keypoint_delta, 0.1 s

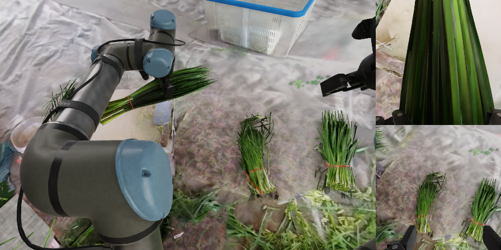R 329 442 406, -4 88 48, 99 -1 10, 88. L -176 636 651, -24 97 7, -43 -17 89, 77. Camera 1046, -9 80 60, 99 11 0

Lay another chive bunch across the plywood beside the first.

L429507521503507444491494529
